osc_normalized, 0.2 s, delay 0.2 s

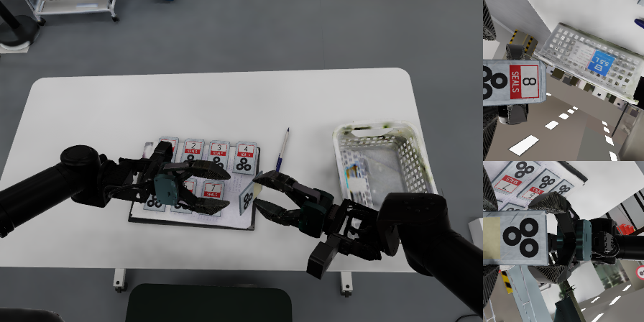R 377 -186 161, 42 89 -20, 48 -3 88, 57. L 371 -137 163, -12 -99 -3, 45 -8 89, 76. Camera 133 -214 858, 41 8 -91, 3 -100 -7

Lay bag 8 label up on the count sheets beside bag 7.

[0.000, 0.000, 0.000, 0.000, 0.000, 0.000, 0.10, 0.002, -0.001, 0.003, 0.004, 0.003, 0.004, -0.61]
